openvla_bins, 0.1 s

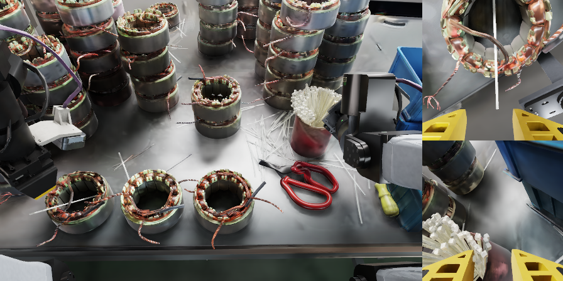R 279 -44 594, 33 -26 91, 70 71 -5, 26. L -297 74 491, -5 75 66, 79 43 -43, 34. Camera 539, -2 -67 -74

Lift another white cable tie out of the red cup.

128 128 129 128 128 127 72 144 117 126 138 142 125 95
